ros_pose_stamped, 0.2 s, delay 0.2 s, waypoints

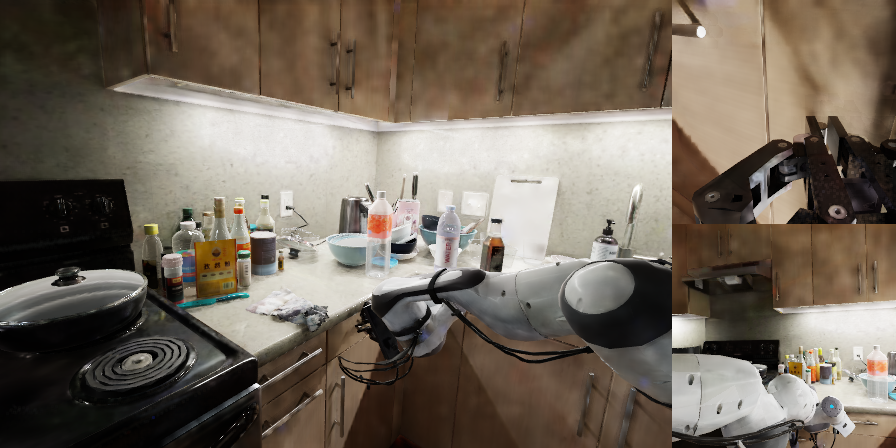R 897 -213 -80, 83 4 -55, 55 10 83, 12. Camera 262 419 396, 76 -63 -18, -63 -77 3
pose: {position: {x: 0.8969, y: -0.2126, z: -0.0801}, orientation: {x: 0.586, y: 0.659, z: 0.330, w: 0.337}}
gripper: {position: 0.0119}

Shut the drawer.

pose: {position: {x: 0.8897, y: -0.2119, z: -0.0821}, orientation: {x: 0.582, y: 0.662, z: 0.330, w: 0.338}}
gripper: {position: 0.0310}
